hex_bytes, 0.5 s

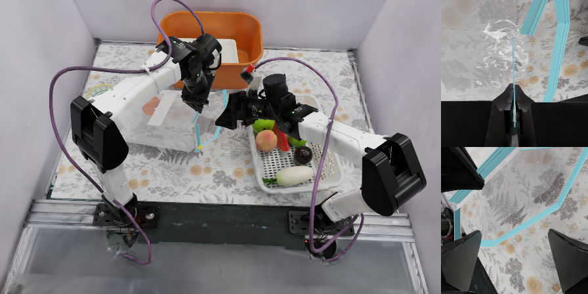R 34 688 457, -81 44 39, 59 53 61, 84. L -49 667 478, 15 95 28, 94 -5 -33, 1. Camera 853, 2 89 46, 100 -2 0

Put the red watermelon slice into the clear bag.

714A8357B4516729375F08658026E27FF813806FF8
